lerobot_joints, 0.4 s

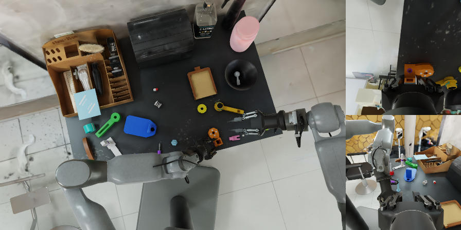R joints 54 44 -92 68 78 2 -83, 521 -95 233, -18 82 -54, 97 22 2, 30. L joints 149 53 -100 -115 84 -25 20, 459 -90 35, 37 -60 -71, 85 52 -1, 30. Camera 421 114 1150, 12 1 -99, 14 -99 1
{"right_j1.pos": 54.2, "right_j2.pos": 44.1, "right_j3.pos": -92.4, "right_j4.pos": 68.0, "right_j5.pos": 78.2, "right_j6.pos": 1.9, "right_j7.pos": -82.8, "right_grip.pos": 34, "left_j1.pos": 148.6, "left_j2.pos": 52.9, "left_j3.pos": -99.8, "left_j4.pos": -114.5, "left_j5.pos": 83.7, "left_j6.pos": -25.1, "left_j7.pos": 19.9, "left_grip.pos": 34}

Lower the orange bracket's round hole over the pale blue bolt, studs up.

{"right_j1.pos": 54.2, "right_j2.pos": 44.1, "right_j3.pos": -92.4, "right_j4.pos": 68.0, "right_j5.pos": 78.2, "right_j6.pos": 1.9, "right_j7.pos": -82.8, "right_grip.pos": 34, "left_j1.pos": 144.3, "left_j2.pos": 50.8, "left_j3.pos": -102.3, "left_j4.pos": -116.4, "left_j5.pos": 80.1, "left_j6.pos": -28.9, "left_j7.pos": 18.5, "left_grip.pos": 18}
